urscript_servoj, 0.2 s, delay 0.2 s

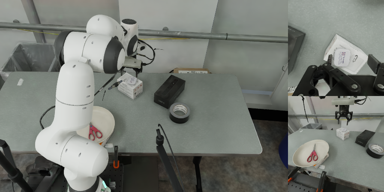R joints -24 26 10 -108 -2 134 -6, 615 -160 171, 1 4 -100, 14 99 4, 77. Camera -421 -234 1116, 68 -1 -73, -1 -100 0
servoj([-0.4213, 0.4490, 0.1664, -1.8814, -0.0263, 2.3344, -0.0987])
rq_move(21)

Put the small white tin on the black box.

servoj([-0.3642, 0.5785, 0.1167, -1.7248, -0.0734, 2.3022, 0.0305])
